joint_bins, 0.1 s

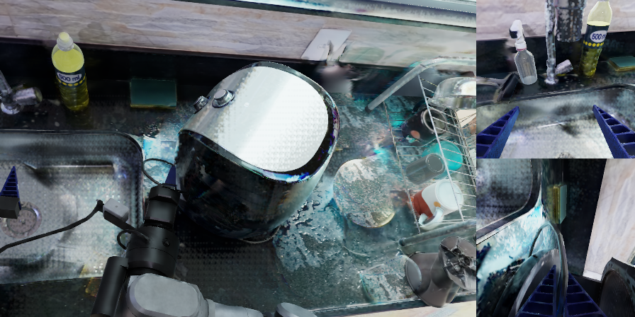R joints -26 -23 60 -115 46 91 -103, 436 -122 74, 92 -18 -34, 34 -3 94, 9. L joints 12 11 -1 -133 16 39 94, 438 214 103, 95 -15 -28, -16 -99 1, 103. Camera 146 -19 866, 36 -28 -89, -11 -96 26

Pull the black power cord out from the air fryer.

130 125 131 123 130 127 129 22 128 128 128 128 128 128 128 255
